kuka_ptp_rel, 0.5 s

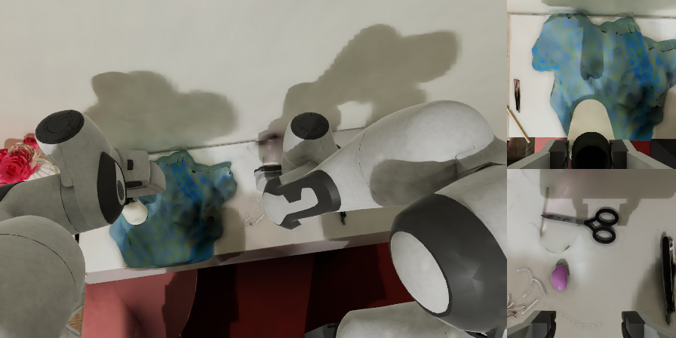R joints -12 2 26 -157 -5 159 67, 380 -113 108, -1 -2 -100, -7 -100 2, 48. L joints 3 -22 8 -160 4 139 52, 361 278 219, 1 -1 -100, 2 -100 1, 30. Camera 27 43 947, 45 -6 -89, -14 -99 0

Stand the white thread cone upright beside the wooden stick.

R: PTP_REL {A1 3.64, A2 3.87, A3 -1.05, A4 2.62, A5 -4.84, A6 0.65, A7 7.01}
R: GRIP(48.2)
L: PTP_REL {A1 4.50, A2 -0.27, A3 5.04, A4 0.41, A5 3.06, A6 -0.45, A7 6.86}
L: GRIP(25.0)
